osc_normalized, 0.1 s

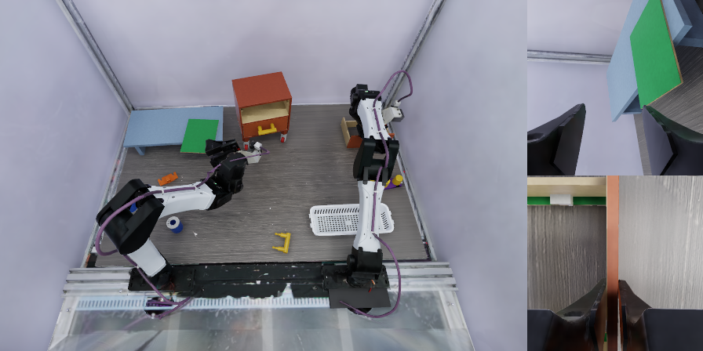R 514 -444 57, 4 -67 -74, -100 -6 0, 8. L 384 144 186, 96 23 -18, -11 -26 -96, 54. Camera -164 -24 929, 51 0 -86, -1 -100 -1

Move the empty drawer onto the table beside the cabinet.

[0.000, 0.000, 0.000, 0.000, 0.000, 0.000, 1.00, 0.006, -0.001, -0.052, 0.034, 0.002, -0.001, -0.20]
